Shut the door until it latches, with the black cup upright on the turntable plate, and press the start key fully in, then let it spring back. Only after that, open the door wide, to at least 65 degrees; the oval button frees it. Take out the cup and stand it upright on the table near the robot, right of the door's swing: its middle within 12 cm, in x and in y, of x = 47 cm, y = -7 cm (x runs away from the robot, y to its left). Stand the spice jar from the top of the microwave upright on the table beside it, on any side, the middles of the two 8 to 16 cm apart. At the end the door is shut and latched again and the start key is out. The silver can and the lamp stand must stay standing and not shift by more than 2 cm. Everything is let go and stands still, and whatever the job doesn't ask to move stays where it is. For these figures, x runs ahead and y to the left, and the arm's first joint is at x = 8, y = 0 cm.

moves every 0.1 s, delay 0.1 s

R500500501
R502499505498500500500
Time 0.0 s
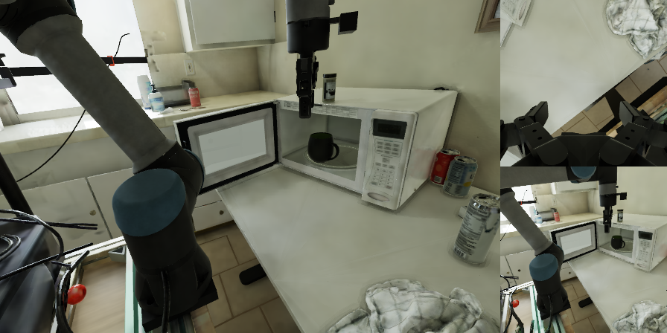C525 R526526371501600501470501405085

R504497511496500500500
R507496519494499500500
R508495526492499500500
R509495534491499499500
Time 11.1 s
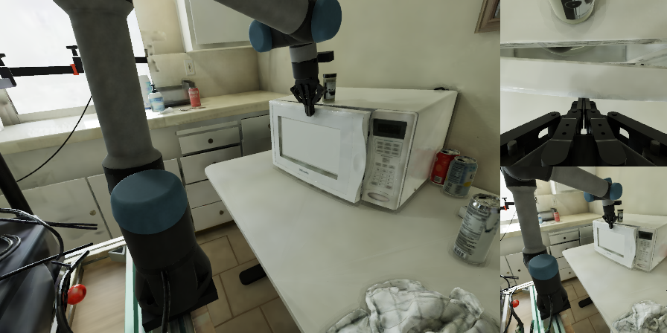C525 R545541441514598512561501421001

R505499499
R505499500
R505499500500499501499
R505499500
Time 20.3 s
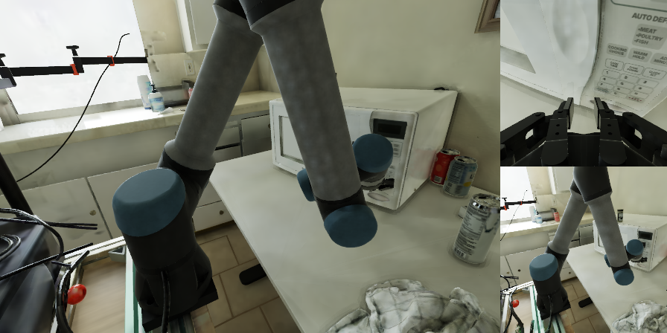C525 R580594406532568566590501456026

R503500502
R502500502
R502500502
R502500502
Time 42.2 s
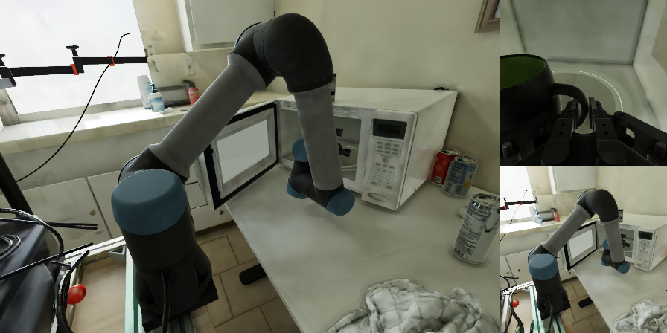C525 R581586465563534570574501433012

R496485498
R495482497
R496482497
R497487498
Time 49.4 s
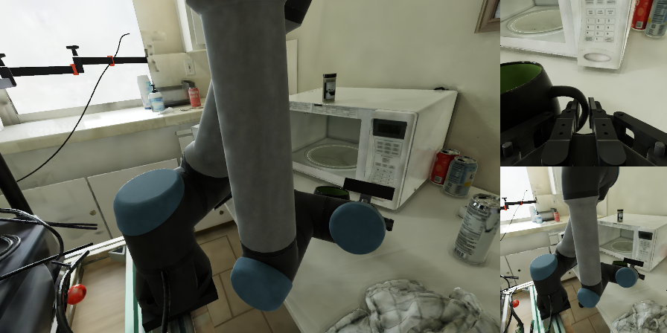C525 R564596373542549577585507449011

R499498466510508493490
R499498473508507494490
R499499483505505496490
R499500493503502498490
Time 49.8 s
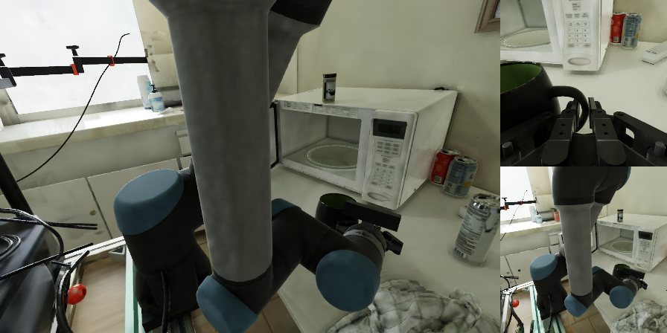C525 R564595361553536577581506442011

hold
hold
hold
hold
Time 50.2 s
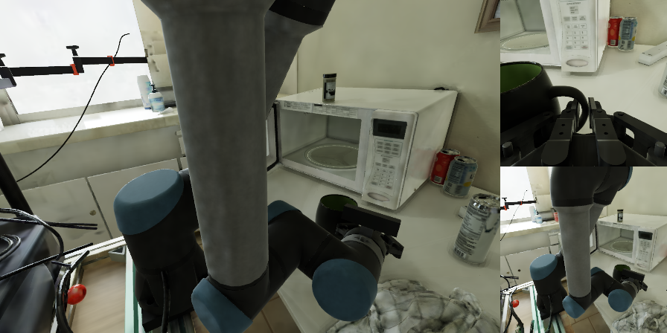C525 R564595360554534577581506441011

R500506500
R500512500
R500511500
R500506500
R500502500
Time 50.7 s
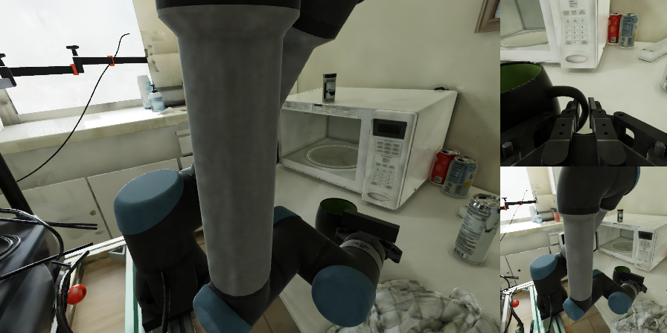C525 R564598360554534577580507441011

R500503500
R501503500
R501502500
hold
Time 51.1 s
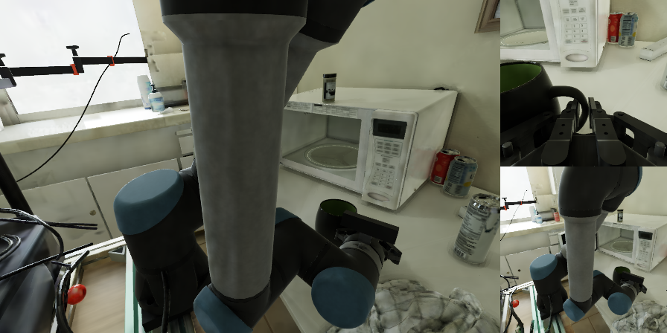C525 R564599360554534577580507441011

R500501500500500500515
R500503500500500500515
R500504500500500500515
R500504500500500500505
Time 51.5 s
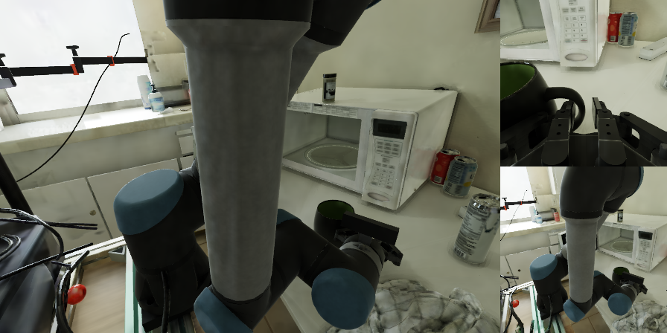C525 R564600360554534577580507441024

R497501495
R493498491
R491495487
R491495488
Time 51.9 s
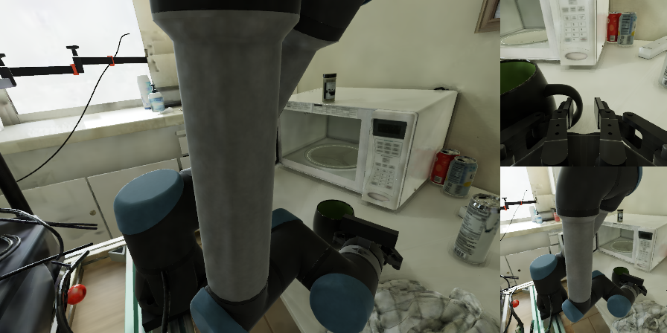C525 R562600358554533577580507441026

R494497491
R494497492
R494497492
R493496491
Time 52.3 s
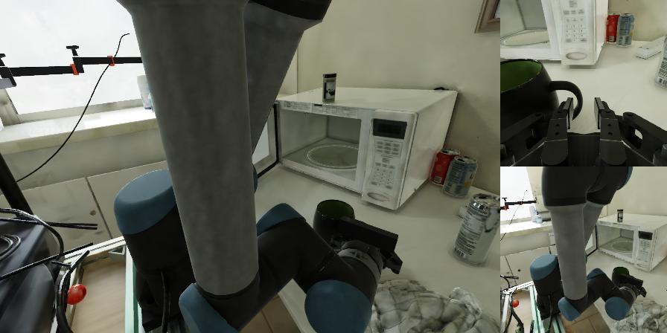C525 R560598355554533577580507441026

R493497492
R494497492
R494497493
R496498495
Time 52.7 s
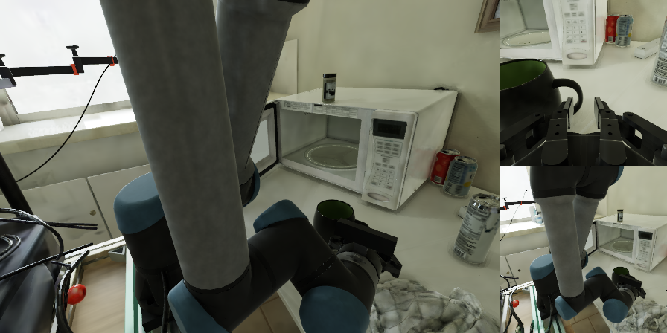C525 R558597352554533577580507441026

R496498495499500500540
R496499495499500500540
R496498495499500500540
R497499496500499500534
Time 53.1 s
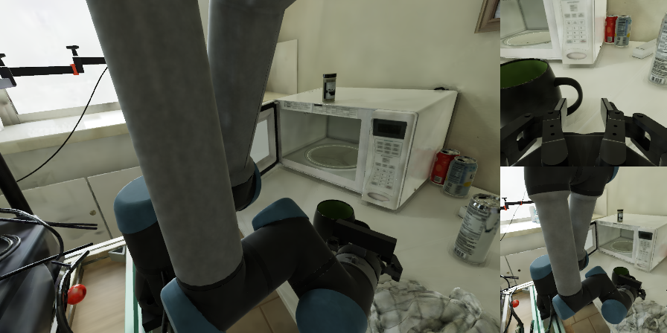C525 R557596350555534577580507440047

R497499497500499500523
R497499496499499500511
R497499497
R497499497
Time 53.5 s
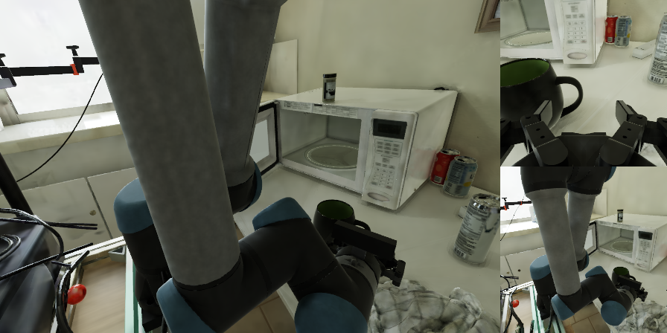C525 R556595349554534577580506441076

R497499498
R498499497
R498499498
R498500498
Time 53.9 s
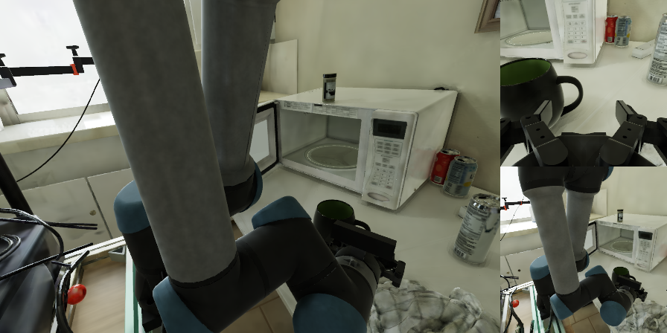C525 R555595348554534577580506441076

R497500498
R498500497
R498499497
R498499498
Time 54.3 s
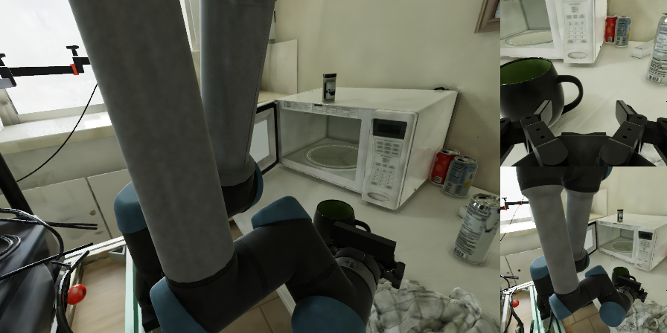C525 R555595347554534577580506441076

R498499498
R498499498
R498500498
R498500498
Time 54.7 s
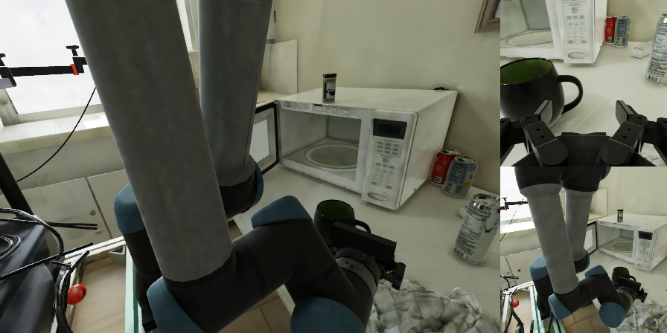C525 R554594347554534577580506441076

hold
hold
hold
hold
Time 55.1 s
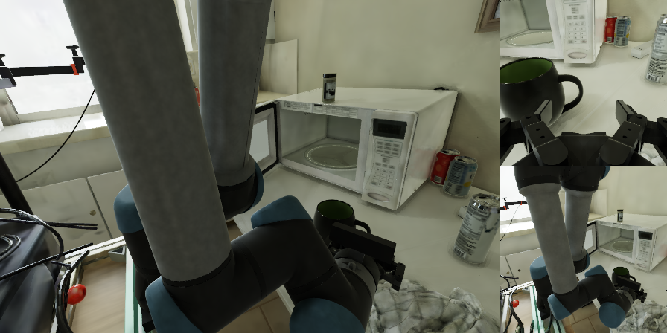C525 R554594346554534577580506441076

R500500501500499501500
R503500503500497504500
R506499506499493507500
R509497509497489511500
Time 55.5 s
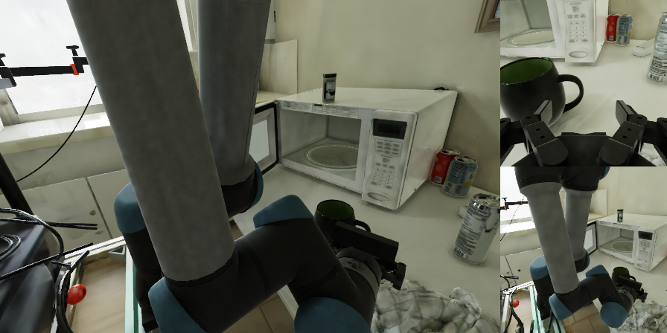C525 R554594347551536578582509443076

R512494513495487514500
R516489518493486517500
R520483523491485518500
R523475528489485519500
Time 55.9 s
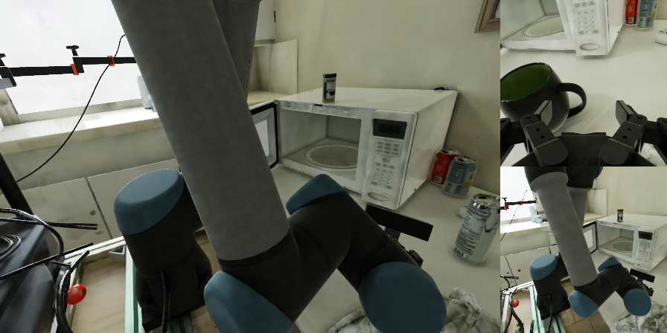C525 R559592352530549582587521456076

R524468533486486518500
R524459540483488517500
R522452546481490514500
R519445551481493512500
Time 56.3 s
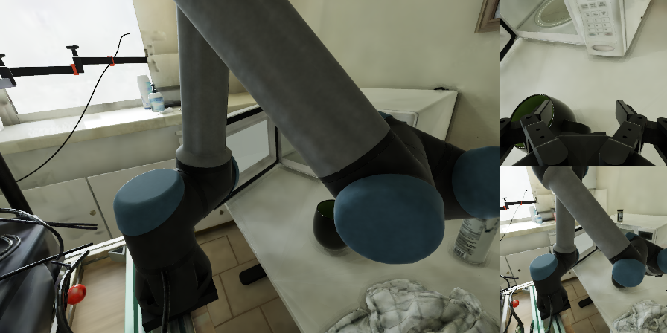C525 R568579364503567574588534466076

R514441553481495509500
R508439554482497506500
R502440552484498503500
R498445547486499501500
